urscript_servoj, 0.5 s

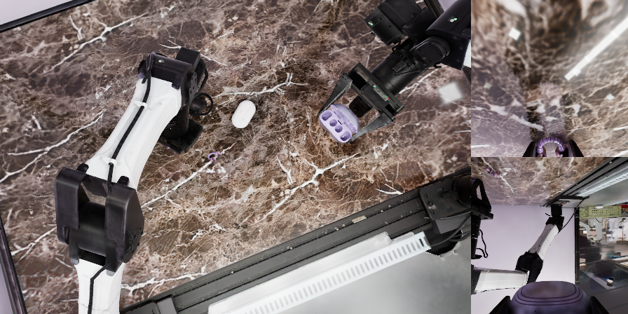R joints 27 93 64 -52 -70 101, 213 -135 193, -32 89 -34, -94 -33 3, 65. L joints -39 142 118 -83 -4 14, 327 155 14, -18 23 -96, -80 -61 0, 27. Camera 126 91 766, 17 -7 -98, -37 -93 0
servoj([0.4782, 1.6234, 1.1165, -0.9073, -1.2140, 1.7616]) # right
rq_move(82) # right
servoj([-0.6755, 2.4700, 2.0639, -1.4455, -0.0775, 0.2372]) # left
rq_move(181) # left

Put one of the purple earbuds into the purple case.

rq_move(94) # right
servoj([-0.6766, 2.1733, 1.7477, -1.1773, 0.0290, 0.3149]) # left
rq_move(189) # left
